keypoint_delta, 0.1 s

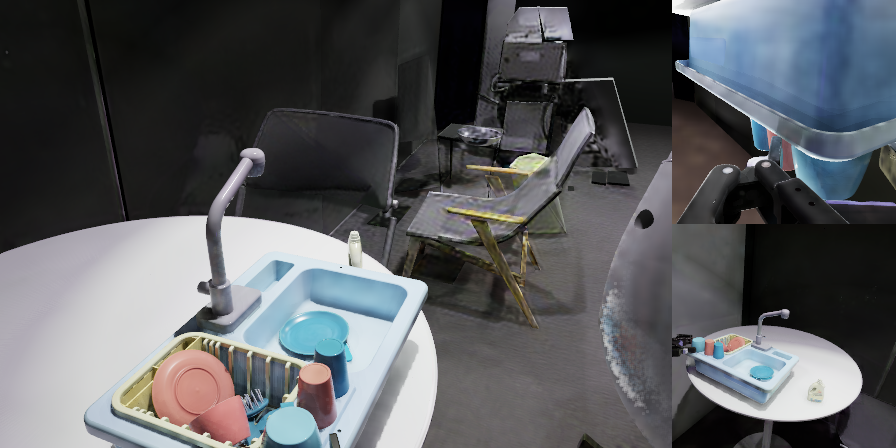R -40 379 330, -20 -1 98, -98 -1 -20, 69. Camera 497, 0 43 90, 100 0 0

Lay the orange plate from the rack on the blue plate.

R500498499506498501497498500
